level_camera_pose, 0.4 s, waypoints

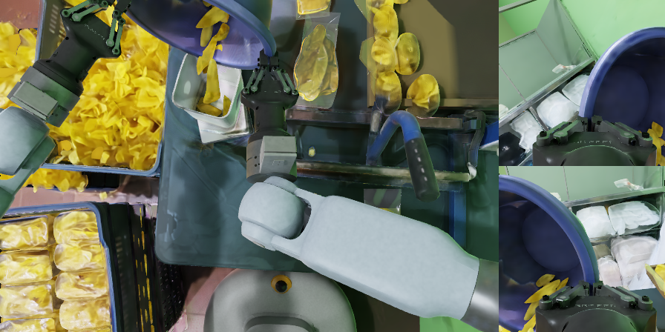R -21 564 253, -3 24 97, 99 16 -1, 6. L -222 471 318, 54 9 84, 67 55 -49, 6. Camera 847, -9 99 8, 100 9 0
R495641313497524597599516499006 L445618329554509584567555451006

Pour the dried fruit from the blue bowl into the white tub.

R494642311498518598599513500000 L443619325554502584569557455000
